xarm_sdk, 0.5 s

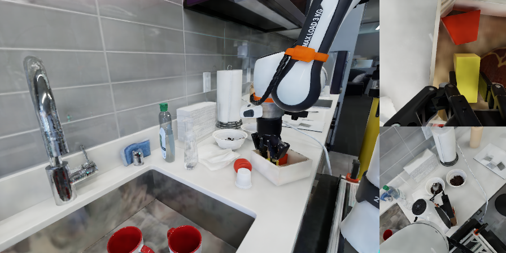R 279 -132 33, -5 -11 -99, -92 39 0, 29. Camera 97 456 353, 65 -70 -31, -74 -67 -4
arm.set_servo_cartesian([279.2, -131.8, 32.6, 179.8, -7.1, -112.9])
arm.set_gripper_position(295)

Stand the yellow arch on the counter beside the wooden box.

arm.set_servo_cartesian([273.7, -139.7, 92.2, 179.6, -6.7, -118.2])
arm.set_gripper_position(0)
